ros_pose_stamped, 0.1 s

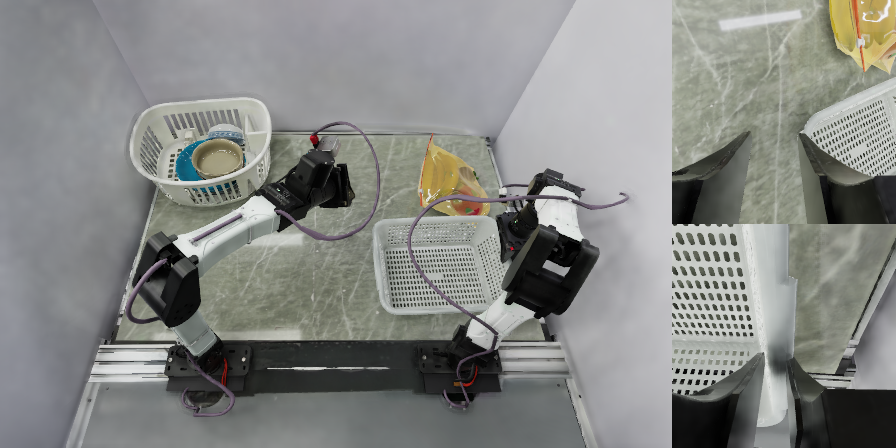R 236 -450 109, 3 4 -100, 4 -100 -4, 18. L 359 -26 219, 68 -49 -54, -31 -86 40, 39. Camera -174 12 962, 51 -2 -86, -1 -100 1
right_pose: {position: {x: 0.2356, y: -0.4500, z: 0.1086}, orientation: {x: -1.000, y: -0.018, z: -0.017, w: 0.019}}
right_gripper: {position: 0.0176}
left_pose: {position: {x: 0.3592, y: -0.0260, z: 0.2189}, orientation: {x: 0.875, y: -0.057, z: 0.407, w: 0.256}}
left_gripper: {position: 0.0386}

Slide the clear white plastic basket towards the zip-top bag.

right_pose: {position: {x: 0.2342, y: -0.4584, z: 0.1097}, orientation: {x: -0.999, y: -0.037, z: -0.014, w: 0.007}}
right_gripper: {position: 0.0053}
left_pose: {position: {x: 0.3738, y: -0.0748, z: 0.2279}, orientation: {x: 0.857, y: -0.031, z: 0.426, w: 0.288}}
left_gripper: {position: 0.0380}
